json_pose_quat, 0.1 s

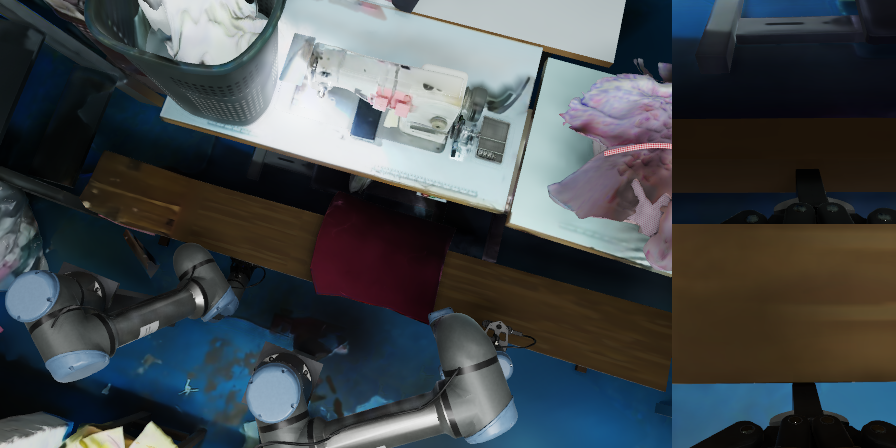R 314 -825 413, 26 -4 -97, 7 -100 6, 0. L 362 38 150, 82 7 -56, 9 -100 0, 0. Camera 170 -370 2155, 19 7 -98, 36 -93 0
{"right": {"position": [0.314, -0.825, 0.413], "rotation": [0.027, 0.991, 0.039, 0.129], "gripper": 0.000}, "left": {"position": [0.362, 0.038, 0.150], "rotation": [0.020, -0.883, -0.039, -0.467], "gripper": 0.000}}

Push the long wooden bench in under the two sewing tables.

{"right": {"rotation": [0.027, 0.990, 0.040, 0.130]}, "left": {"position": [0.358, 0.042, 0.149], "rotation": [0.021, -0.884, -0.039, -0.466]}}
